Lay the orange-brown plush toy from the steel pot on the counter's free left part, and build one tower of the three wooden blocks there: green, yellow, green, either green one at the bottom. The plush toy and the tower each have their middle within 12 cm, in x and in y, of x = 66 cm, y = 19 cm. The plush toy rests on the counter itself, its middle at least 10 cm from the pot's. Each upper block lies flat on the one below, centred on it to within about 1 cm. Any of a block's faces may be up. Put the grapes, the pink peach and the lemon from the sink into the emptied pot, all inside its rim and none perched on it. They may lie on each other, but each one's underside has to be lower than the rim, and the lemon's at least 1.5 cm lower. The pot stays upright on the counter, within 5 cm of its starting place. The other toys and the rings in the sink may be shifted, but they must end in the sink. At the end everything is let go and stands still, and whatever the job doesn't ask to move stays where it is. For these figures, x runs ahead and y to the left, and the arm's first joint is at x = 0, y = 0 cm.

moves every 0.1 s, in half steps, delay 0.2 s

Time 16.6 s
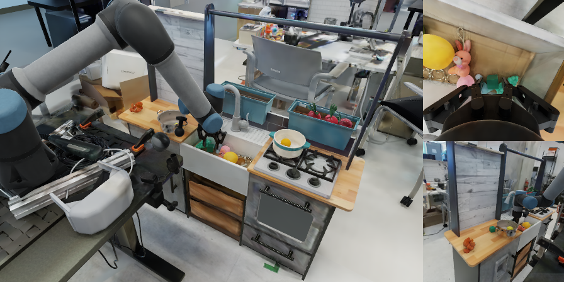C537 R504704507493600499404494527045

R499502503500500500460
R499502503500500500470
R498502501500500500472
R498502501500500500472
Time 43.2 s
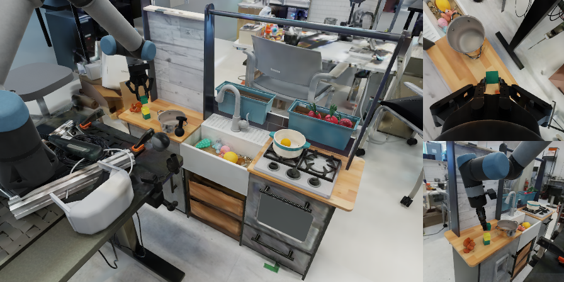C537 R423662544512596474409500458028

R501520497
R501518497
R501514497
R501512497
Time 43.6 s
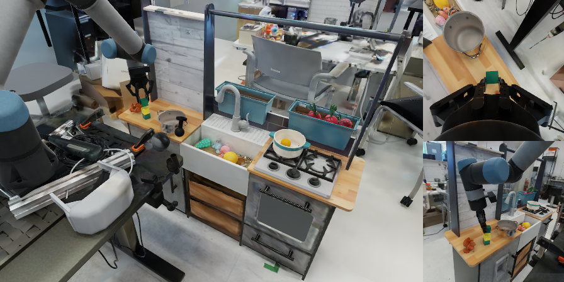C537 R423665544512596474409500458028

R501508497500500500514
R501508497500500500514
R501504497500500500514
R499504498498500501508
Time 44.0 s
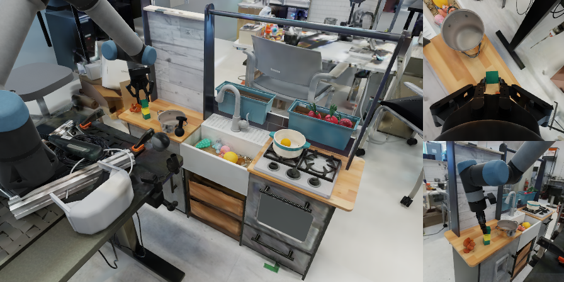C537 R423666544512596475409500458035

R499504496
R501504497
hold
hold
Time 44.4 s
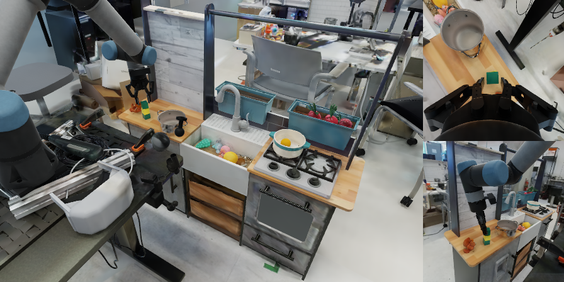C537 R423667544511596474409500458043

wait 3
R500476500
R500450500
R530428479505516502510
R563424457509530507510
R586424441513542510509
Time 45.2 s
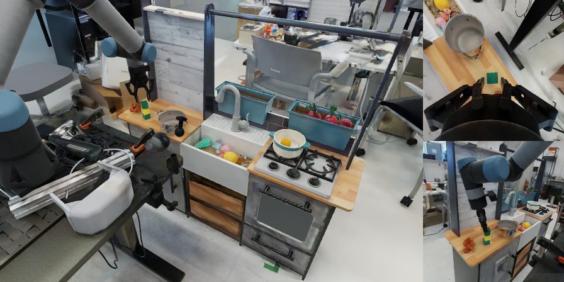C537 R426659541509596474407499463048

R586422441513540510500
R586424441513542510500
R586422441513540510500
R586424441513542510500
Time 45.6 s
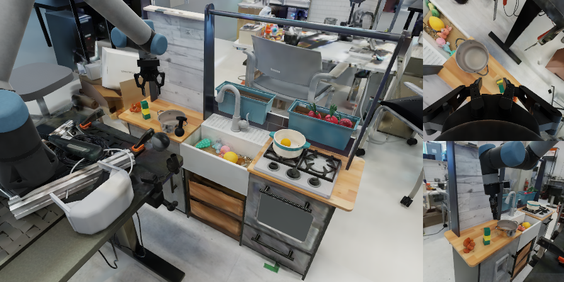C537 R442646531497598481401494488053

R586422441513540510500
R554450463509526507500
R522476485503512503500
R498496501
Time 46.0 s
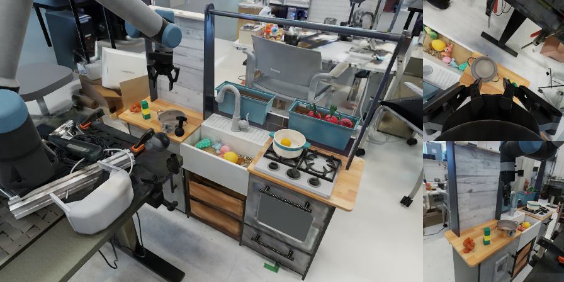C537 R455635522488599489401489508053

R498496501
hold
hold
hold
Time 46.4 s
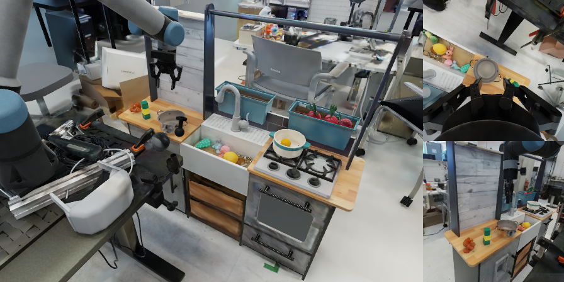C537 R455635522488599489401489509053

hold
R514512503503506501500
R552554505507522506500
R604612506513544512500
R647664497519566516500
R669696479523576519500
R668708458521580520500
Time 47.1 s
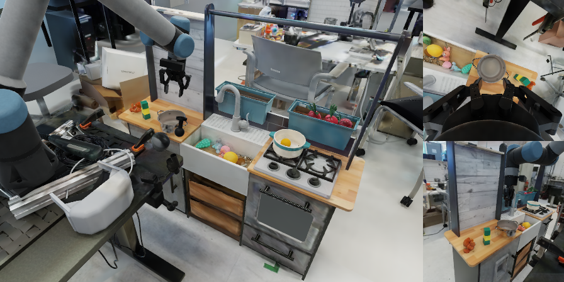C537 R474655522480598502409480536053

R648698445521574520500
R615666443518562517500
R571610456513540512500
R532552478505518507500
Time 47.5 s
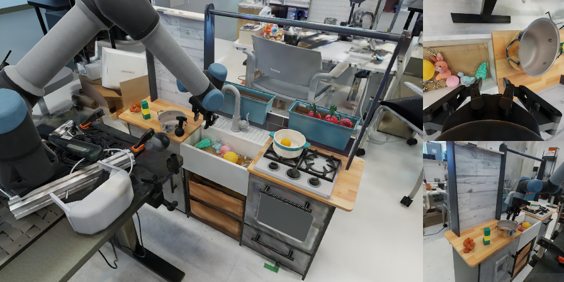C537 R499688513475594525435465567053

R508514493
R502504499
R499504498
R502504499
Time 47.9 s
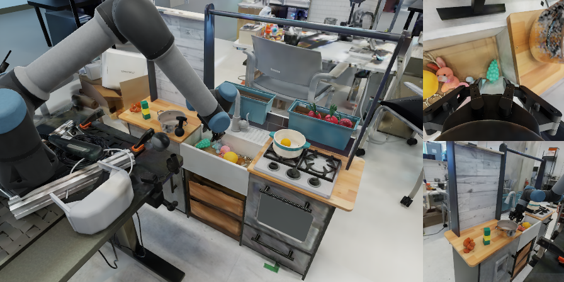C537 R501692512474593527439462570053

R499504498
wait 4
R497512503
R493522509
R490530513
R490528513
R492528512
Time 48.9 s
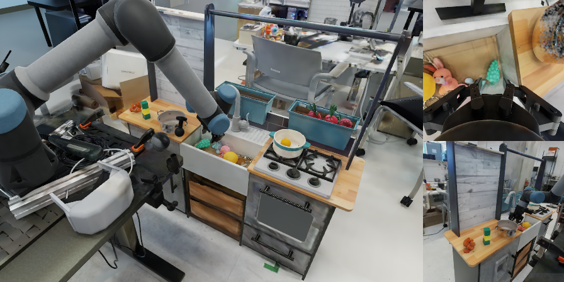C537 R500695513474593527439463570053

R494524511499500498500
R495522509
R495520509
R495520509
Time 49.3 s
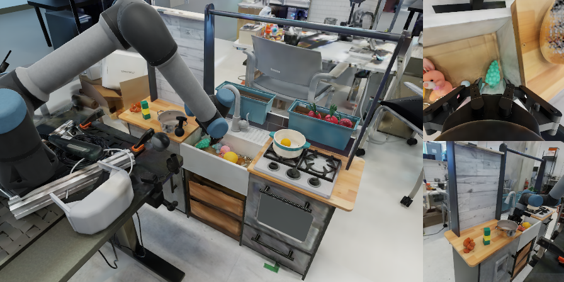C537 R499700514475593527439463570053

R495518509
R494516507
R494514507
R495512509
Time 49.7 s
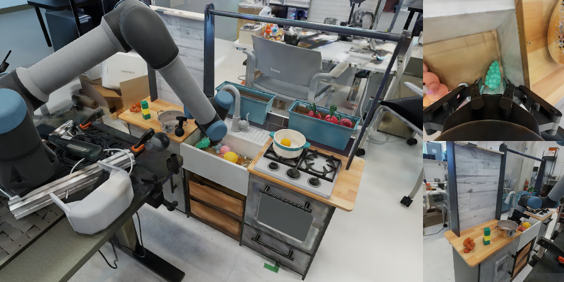C537 R498703515475593527439463570053

R497512508
R497510508
R498506505500500500460
R500502504500500500460
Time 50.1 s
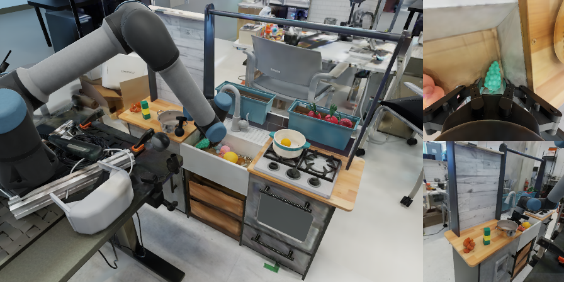C537 R497706516475593527439463570051

R499500503500500500460
R499500503500500500460
R499500503500500500460
R499500503500500500460
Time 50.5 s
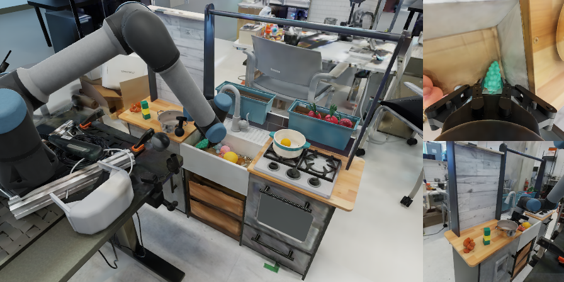C537 R497706516475593527439463570040

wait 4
R510466492
R519432482
R526404472
R526402472
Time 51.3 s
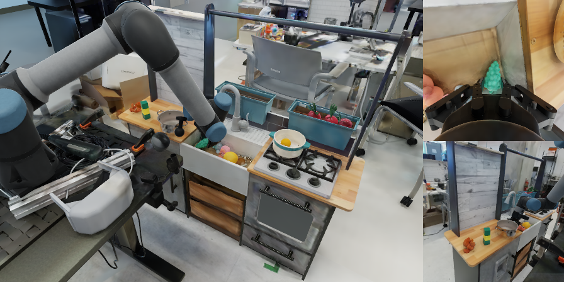C537 R499701515475593526439463570040

R527402472
R527402472
R494396485490502487490
R461390500481504473490
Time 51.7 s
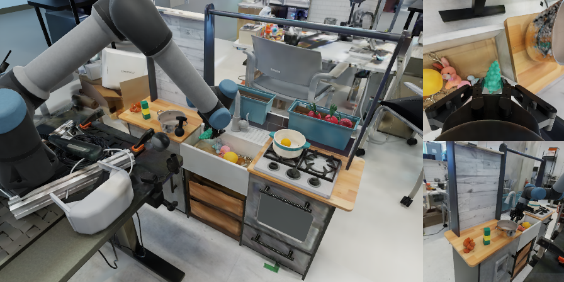C537 R503682510475593526439464571040

R438386512474506463490
R440386511475506465490
R440386511475506465490
R438384512473506466490
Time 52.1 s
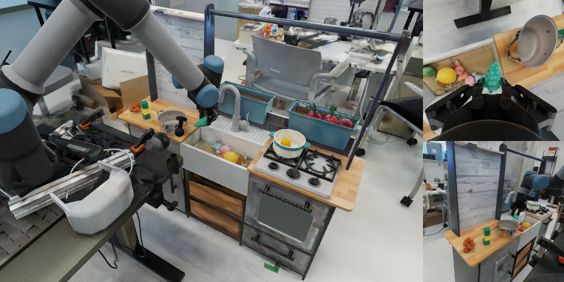C537 R494665511493599514436485576040

R462424507484504476490
R484464502494502490490
hold
hold
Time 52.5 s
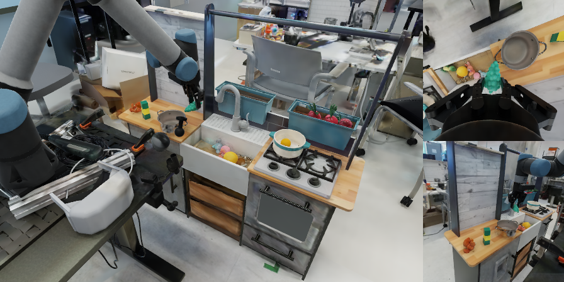C537 R487651513509600503438503578040

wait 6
R464516512494500496490
R382548535482502488490
R312570548473502476490
R325562536478502477490
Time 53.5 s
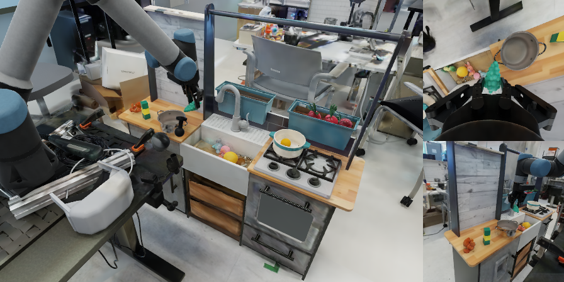C537 R480653515511599499438508578040

R405534517488500486490
R473512502
R498506501
R497506499
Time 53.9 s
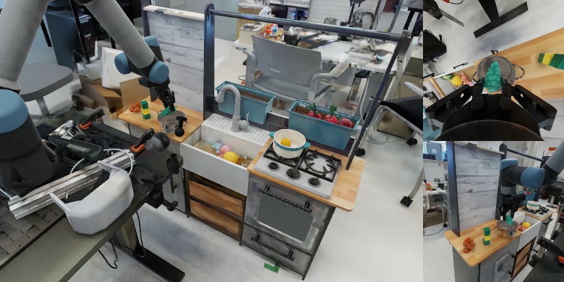C537 R458660519522597489440522577040

R498504501
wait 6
R502512499
R506524498
R506526498
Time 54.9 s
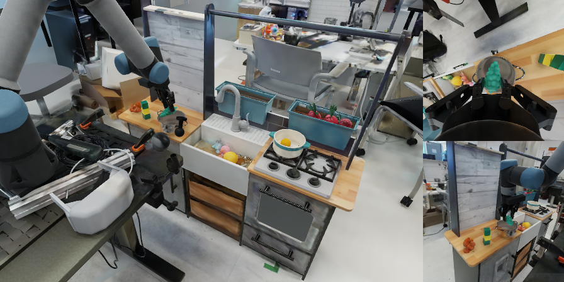C537 R458661519522597488440523577040

R507526497
R507526497
R509532496500498500490
R509532496
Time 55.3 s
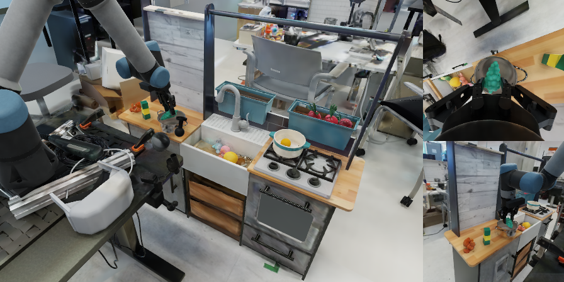C537 R459666519522597488440523577040

R507520497
R507520497
R507520497499498498490
R509528494
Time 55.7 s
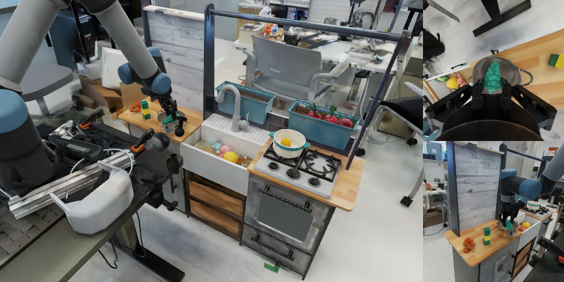C537 R460671518522597489439523576040

R509524494
R507522497
R506520498
R506516498
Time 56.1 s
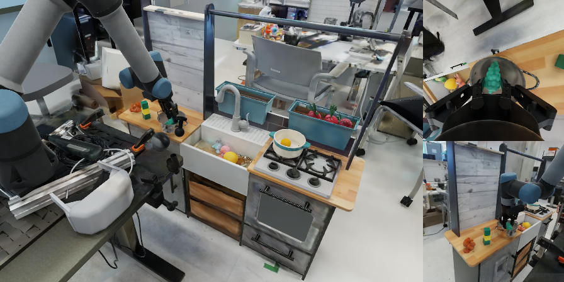C537 R461676518523597488439523576040

R505514496
R506508498501500502514
R504504499501500502510
R502500499500500500510
